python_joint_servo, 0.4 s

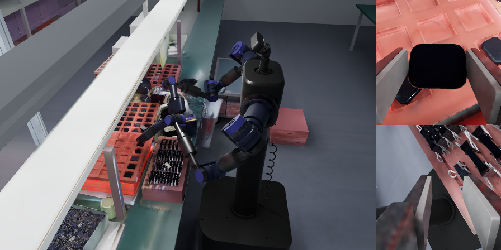R joints 128 -71 -98 -83 74 109 -2, 396 -131 97, -27 66 -70, 60 -45 -66, 23. L joints 53 104 -56 -78 10 73 -32, 614 7 86, 65 -32 -69, -39 -92 5, 43. Camera 108 1551 1277, 12 -82 -56, -99 -14 0
right.servo_j([2.234, -1.237, -1.709, -1.442, 1.294, 1.901, -0.038])
right.gripper.move(0.023)
left.servo_j([0.919, 1.815, -0.985, -1.365, 0.168, 1.282, -0.564])
left.gripper.move(0.043)

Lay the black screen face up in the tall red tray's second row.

right.servo_j([2.559, -1.347, -2.136, -1.410, 1.037, 2.039, -0.298])
right.gripper.move(0.015)
left.servo_j([0.704, 1.865, -0.946, -0.980, 0.285, 1.346, -0.959])
left.gripper.move(0.037)
